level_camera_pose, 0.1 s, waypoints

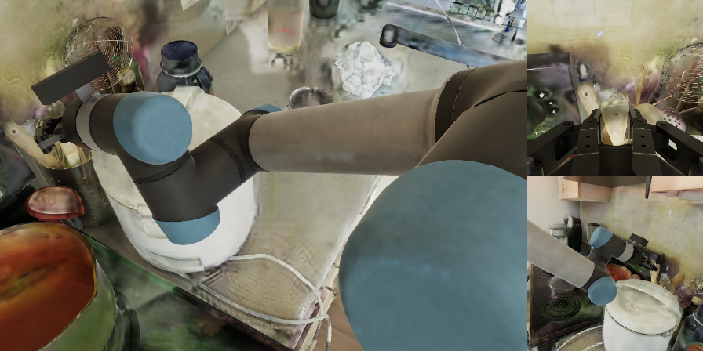R -311 454 510, -69 46 56, 63 0 78, 25. Camera 905, 0 75 66, 100 0 0
R422614377431546556563500578025

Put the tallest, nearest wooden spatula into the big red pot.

R427599375431547556563500578000
